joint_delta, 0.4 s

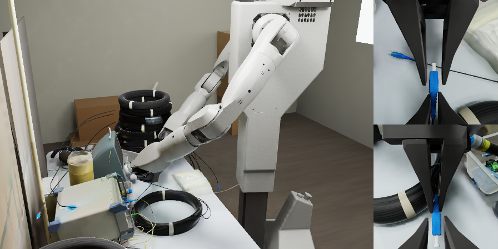R joints -27 -32 72 73 -28 1 22, 497 27 95, 26 80 -55, 95 -31 0, 17. L joints 44 31 -86 -56 23 -20 54, 507 58 90, -23 -73 -64, -95 31 0, 7. Torso joints -100. Base. Camera 444 1633 935, -6 -94 -34, -100 6 0

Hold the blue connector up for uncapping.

R500491500503500500500499 L500500500499501500500493 B500500500
